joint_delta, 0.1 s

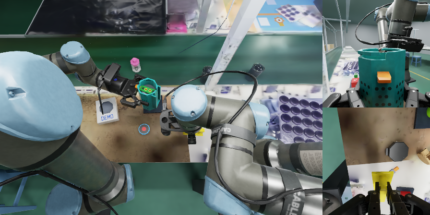R joints -17 -67 -131 -83 82 -16, 241 -108 167, 10 -18 -98, 99 0 10, 15. L joints -73 -106 -112 -140 37 178, 355 50 234, -37 -93 0, -93 37 0, 69. Camera 72 7 749, 41 1 -91, 0 -100 -1

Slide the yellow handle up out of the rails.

R561408462465485521485 L500500500500500500460
